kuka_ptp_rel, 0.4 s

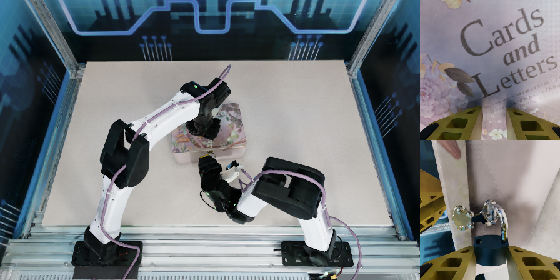R joints 64 115 36 56 41 105, 281 27 60, 89 34 -31, -29 -12 -95, 23. L joints -39 126 110 -67 -2 -21, 358 21 98, 12 -5 -99, -31 -95 1, 19. Camera -165 -5 967, 50 1 -86, 1 -100 -1

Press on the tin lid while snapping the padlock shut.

R: PTP_REL {A1 -0.05, A2 0.05, A3 0.01, A4 0.08, A5 -0.05, A6 -0.04}
R: GRIP(0.0)
L: PTP_REL {A1 0.04, A2 -0.29, A3 -0.49, A4 0.40, A5 0.01, A6 0.02}
L: GRIP(20.0)
